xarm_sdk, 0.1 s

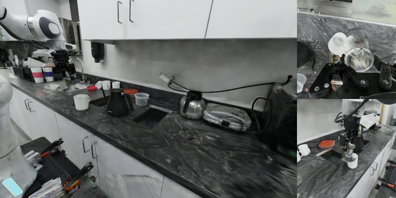R 371 308 198, 15 0 -99, -13 99 -2, 72. Camera 12 -497 362, 81 47 -34, 52 -85 7
arm.set_servo_cartesian([370.5, 308.0, 198.3, -179.1, 8.3, -172.2])
arm.set_gripper_position(697)

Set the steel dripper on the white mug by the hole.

arm.set_servo_cartesian([374.8, 303.0, 199.1, -180.0, 7.9, -170.9])
arm.set_gripper_position(597)
